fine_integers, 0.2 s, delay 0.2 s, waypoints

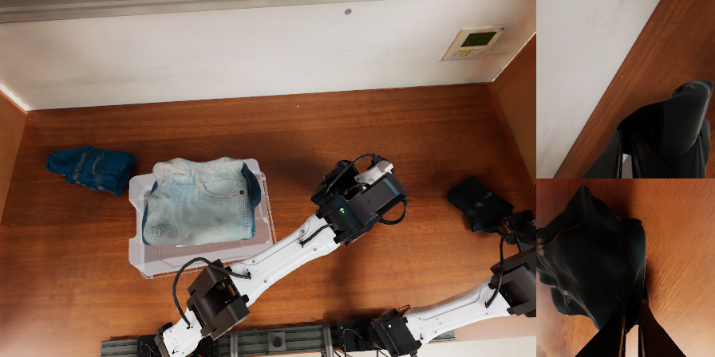R 246 -635 39, 39 12 -91, -86 -31 -41, 11. L 369 -170 250, 85 -6 -52, -47 -54 -70, 9. Camera 59 13 955, 38 -1 -92, -6 -100 -1
24554,-63490,3919,-22796,16011,-3697,1060,36941,-17002,24998,-21064,11970,-12216,892

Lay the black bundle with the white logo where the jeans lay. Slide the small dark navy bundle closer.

24493,-62186,2141,-23077,15833,-2914,0,38572,-15274,26813,-21073,12066,-12180,0
